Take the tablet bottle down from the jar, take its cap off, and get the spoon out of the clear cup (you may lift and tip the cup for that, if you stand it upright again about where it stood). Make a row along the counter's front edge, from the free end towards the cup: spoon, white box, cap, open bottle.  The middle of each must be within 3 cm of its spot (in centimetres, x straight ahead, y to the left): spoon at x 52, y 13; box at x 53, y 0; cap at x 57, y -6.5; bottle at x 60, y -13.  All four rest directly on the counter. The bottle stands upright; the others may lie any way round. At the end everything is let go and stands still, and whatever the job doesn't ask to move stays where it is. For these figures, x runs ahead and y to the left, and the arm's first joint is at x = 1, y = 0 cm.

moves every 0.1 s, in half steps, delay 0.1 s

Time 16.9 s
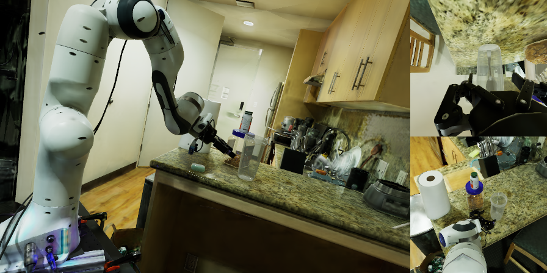C510 R544561506591540500500500600089e433466425

R499502508
R497498504
R498496500
R499498496
R499498496
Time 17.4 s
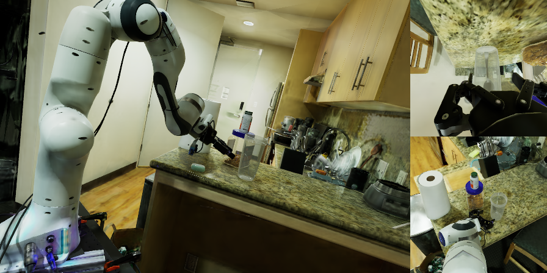C510 R544562507591541501499500600089e435466426

R499498496
R497496495
R496496497
R496496497
R496496497
R497496495
R497496495
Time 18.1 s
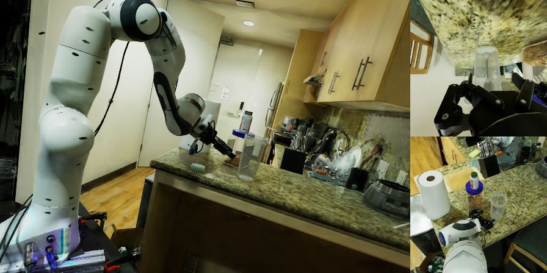C510 R544562507591541501499500600089e434466426

R497498495
R497500495
R497502495
R497502495
R498502498
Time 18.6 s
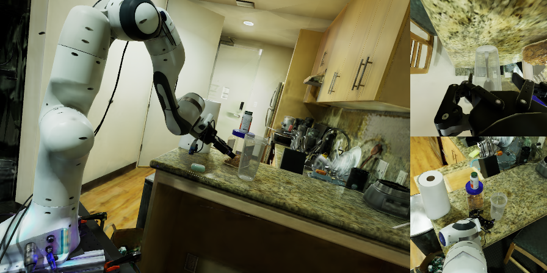C510 R544562507591541501499500600089e434466425

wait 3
R506504499
R512506500
R528514501
R542520501
R556530505
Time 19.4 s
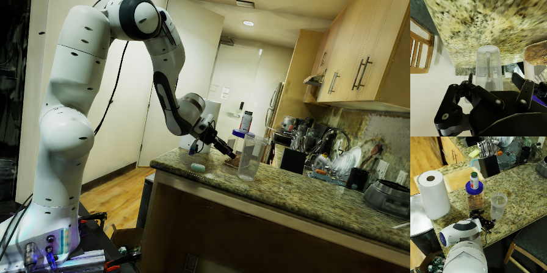C510 R546562505591540501499500600089e435466426

R567536509500500500500
R572540516
R576542519
R574540521
R569538522
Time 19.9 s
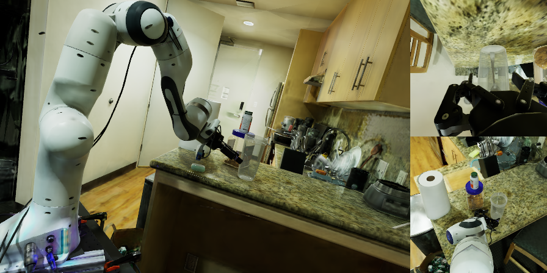C510 R554566504592540500499502600089e440468428

R559532520
R552528519
R545526520
R542524517
R540524515
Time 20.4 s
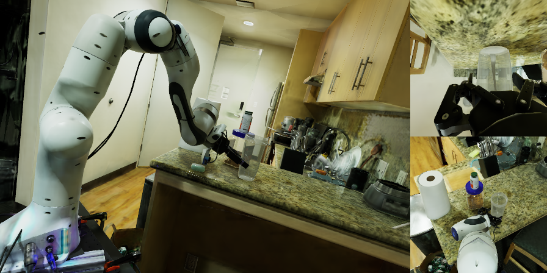C510 R561569505592540500499502600089e445471430

R536522514
R536522514
R536522514
R532520514
R528518513
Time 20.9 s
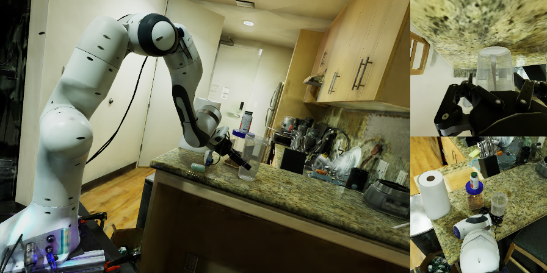C510 R563570505592540500499502600089e448473431

R524516512
R520514512
R516514511
R510512510
R505506507
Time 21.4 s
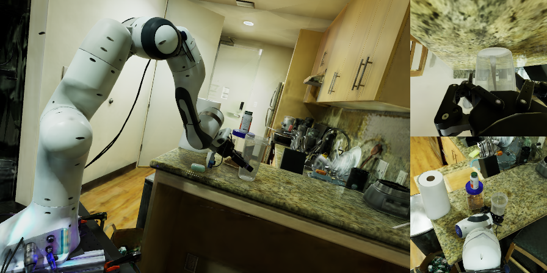C510 R566572506591541500499501600089e450474432

R501500506
R498496502500500500460
R496494499500500500460
R496496497500500500460
R497496495500500500460
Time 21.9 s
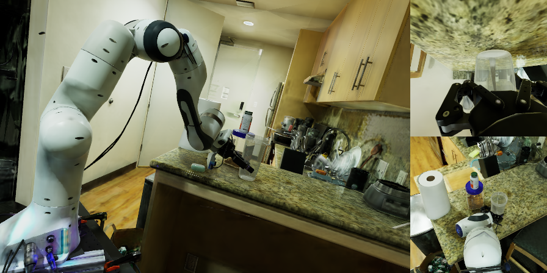C510 R567572507591541501499500600082e451475433

R497496495500500500460
R497496495500500500460
R497496495
R497496495
R497496495
R497496495
R497496495
R496496497
R496496497
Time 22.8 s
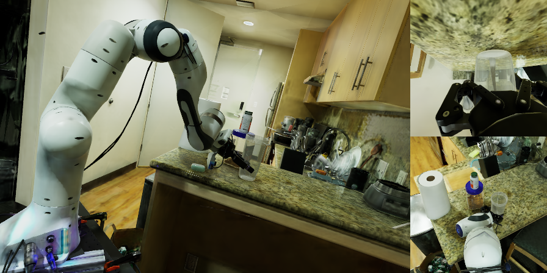C510 R567572507591541501499500600082e451475433

R496496497
R496496497
R498496498
hold
hold
hold
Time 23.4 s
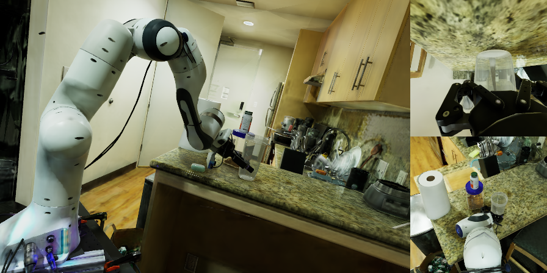C510 R566572507591541501499500600082e450474432

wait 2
R494488499498500500490
R486474498496500501490
R459452493485498504490
R431434488476498508490
R409436485470498511490
R398444481466498510490
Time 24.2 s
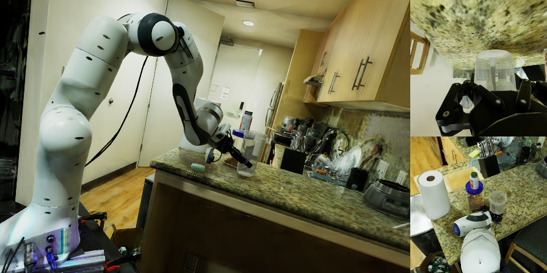C510 R560565506590544499498506600082e445471430

R395458474464498510490
R396470468460498511490
R396476466460498511490
R398478468460500511490
R398480468457500513490
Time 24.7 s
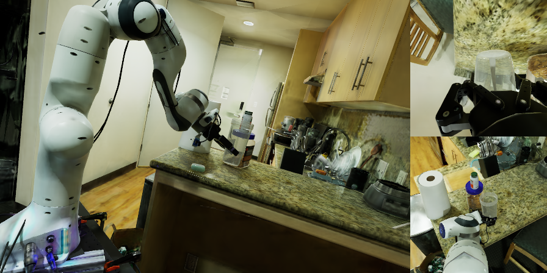C510 R542559503587549492495526597082e432465424

R397482470455498513490
R409484474459498513490
R409490474457498513490
R407494474455498515490
R420496478461498514490
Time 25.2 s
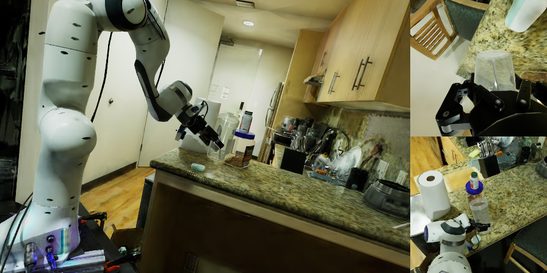C510 R525558499583552481491547588082e423463421

R416498480461498516490
R412498479459498515490
R424498481463498514490
R418498482459496515490
R412500481455496517490
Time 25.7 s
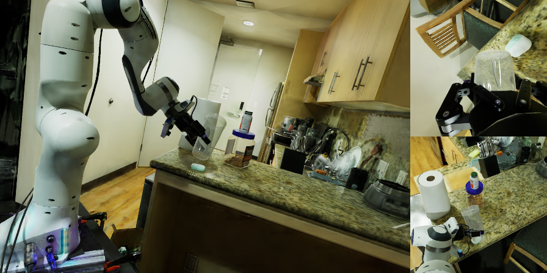C510 R510559496580553471485564576082e419463420

R428498484463498516490
R427504488459498517490
R429508488454498519490
R429516488448498522490
R430524496445498523490
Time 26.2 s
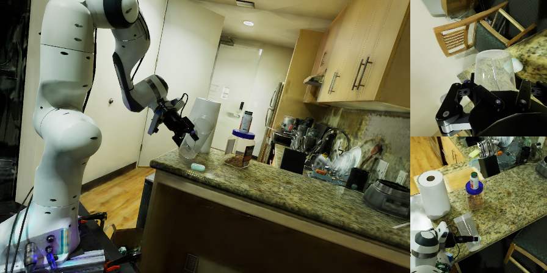C510 R497559491576550459479579557082e418463422

R433530503445498525490
R436532507445500527490
R438532510445500527490
R438530510443500527490
R447526513447502526490
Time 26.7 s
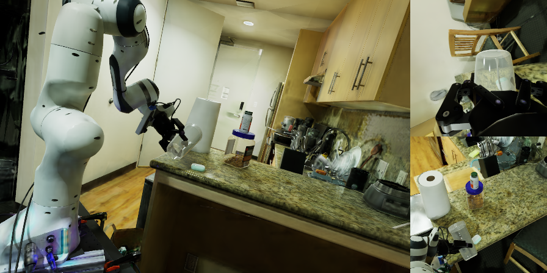C510 R486564488573543446468590529082e421465430

R457522517449502524490
R472514522458504521490
R482508525462506518490
R487502526469506515490
R490498525473506514490
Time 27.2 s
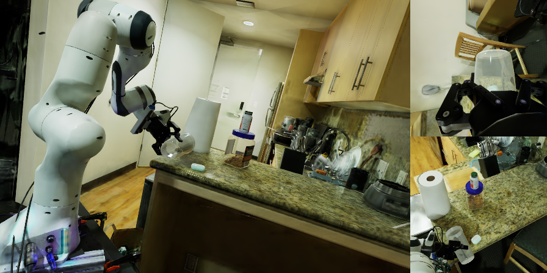C510 R482566489570535437461592508082e426469438

R492496525478504512490
R492494523480504511490
R492492523482504509490
R492492523483502507490
R494492523483502507490
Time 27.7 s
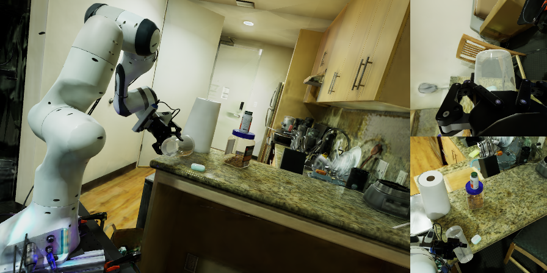C510 R482564490568532434458591501082e429471442

R494492521481502507490
R496490522481502507490
R498490524480502509490
R500486526476502508490
R501482531474502510490
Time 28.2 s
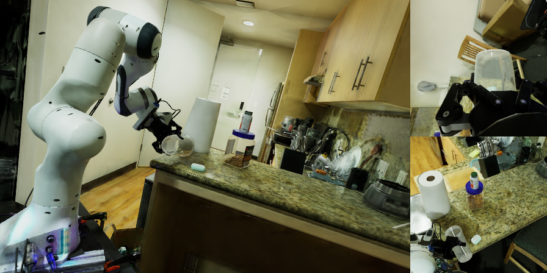C510 R482563491567529432455589494082e430473445

R501478531470502509490
R499478528468502511490
R494478509468502511490
R489480492468504511490
R482484464474504510490
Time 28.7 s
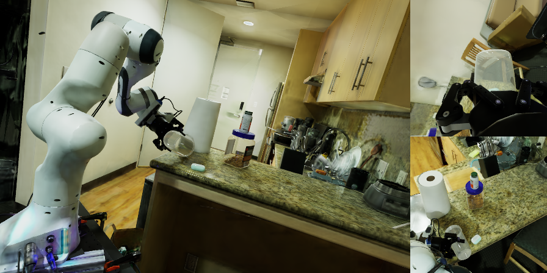C510 R482558491566521428452586481082e431475448

R475486441478502508490
R475492445485502508490
R470490428489502506490
R467488417493502505490
R469490420495502505490
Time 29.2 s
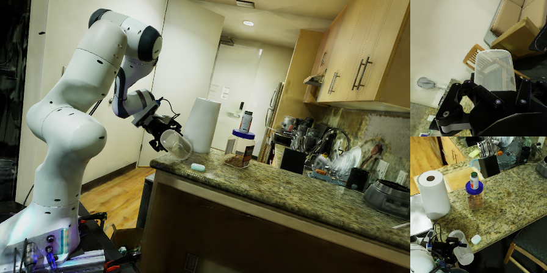C510 R479557482565515426451583474082e429473445

R468492413499500504490
R470492416503500505490
R471494420506500503490
R474488429510500502490
R477484441514500500490
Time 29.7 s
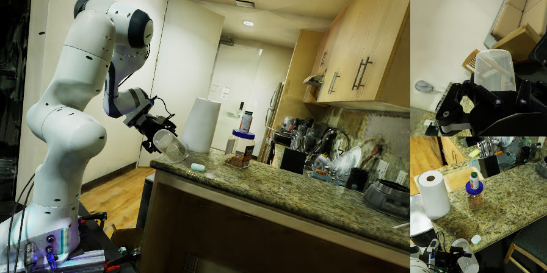C510 R475556468565515426450582473082e422467435

R480484452516502501490
R482484462516502501490
R485488469514502500490
R486492477510502502490
R485490479512502500490
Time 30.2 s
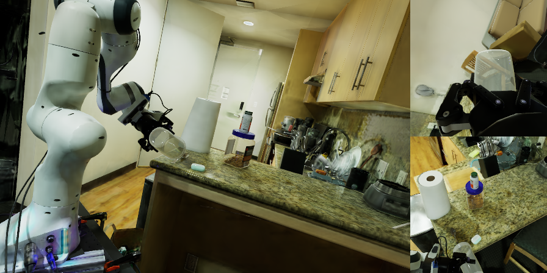C510 R473553462566519427452585478082e416464425

R485486479516502501490
R486490485514502500490
R488492490512502502490
R489496494508502501490
R490502498506502503490
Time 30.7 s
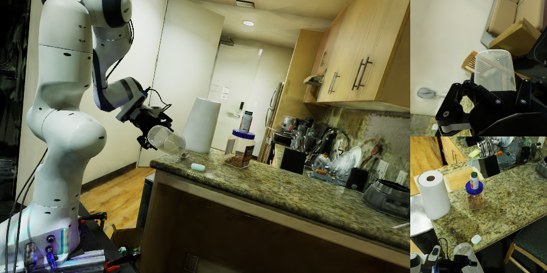C510 R473550459566521428454587483082e412462419

R489504502
R489506502
R491504503
R495502503
R497500504
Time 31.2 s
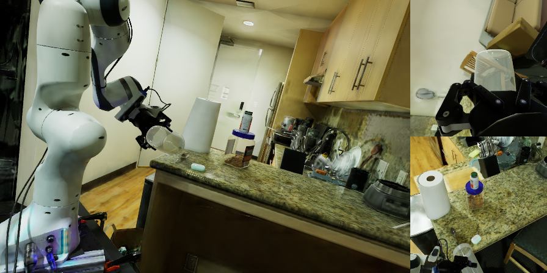C510 R472551459566523428452586484082e411462418

hold
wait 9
R508500503504500499490
R515500507509500495490
R532502516524502492490
R547500522535502488490
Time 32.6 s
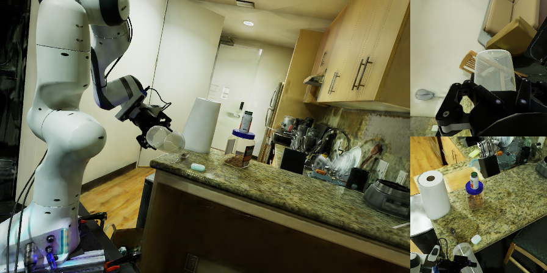C510 R472552460565526429453587489082e411462417

R562496529543502483490
R572492530548500480490
R574490531550500478490
R574490529551500476490
R574492529551500476490
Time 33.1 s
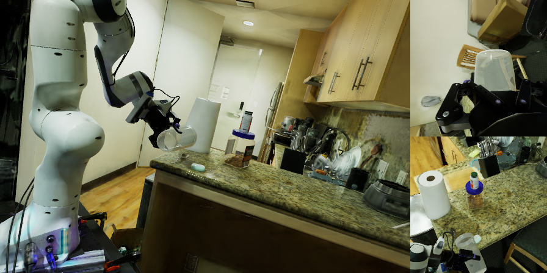C510 R483552466566540437462591518082e410462414

R576494531551500476490
R582498532551498476490
R587502535549498476490
R567502522536498482490
R569506522533498483490
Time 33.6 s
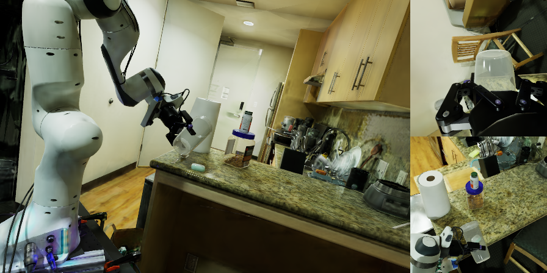C510 R497552474571550450474584547082e409461411

R572508528535498484490
R564506527529498485490
R572508530531498485490
R579510536535498484490
R571510536529498485490
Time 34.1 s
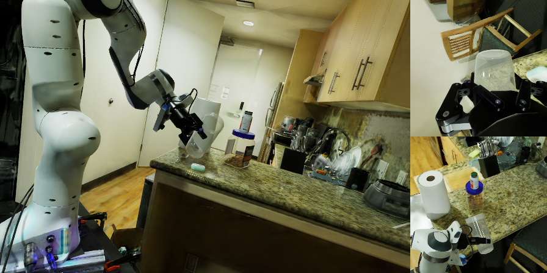C510 R509552479575553461482574565082e411461411

R579514538531500485490
R584518545535500486490
R574518543531498487490
R580520544531498487490
R583520547533498485490
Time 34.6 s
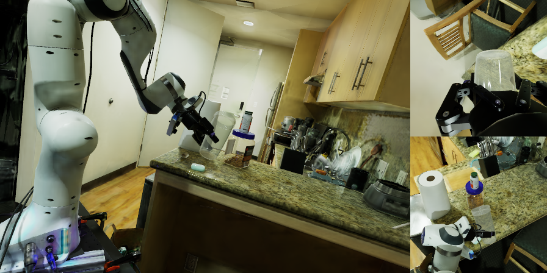C510 R522553485579554471489559580082e416461414

R572518543529498487490
R576522545531498487490
R581522548535498488490
R574522545530498489490
R579528546530498489490
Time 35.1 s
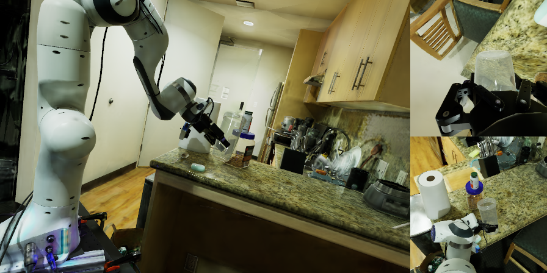C510 R535554491584551482495541591082e423462417

R583532549531498487490
R583534551530498489490
R586540553530498489490
R590542556530498489490
R592544556531496487490
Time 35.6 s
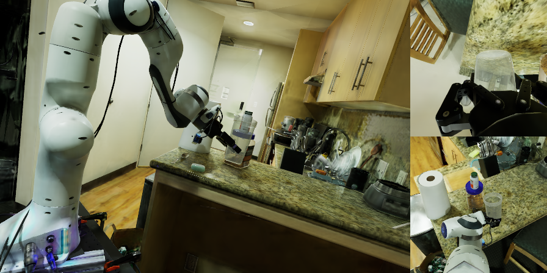C510 R549556498588547490499521598082e432465423

R590548556530496489490
R582550553528496491490
R571548549524496492490
R550540539515494494490
R537542535509494497490
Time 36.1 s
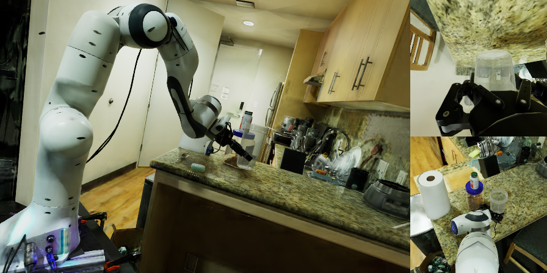C510 R563561504591542497502503600082e443470428

R526544529504494499490
R520544524502494498490
R517544521500494498490
R513542516498494500490
R510540514498494500490
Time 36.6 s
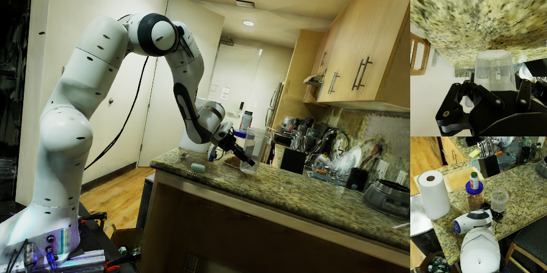C510 R566566507591541499502499600082e448473431

R508538514496494499490
R506536513496492499490
R506536513496492499490
R504530511496494499490
R503526509496494499490
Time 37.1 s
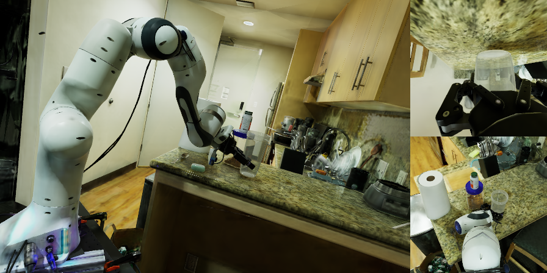C510 R567569507591541499502499600082e450474433

R503520509496494499490
R503518509496494497490
R501518508496494497490
R501518508496494499490
R499518508496494499490
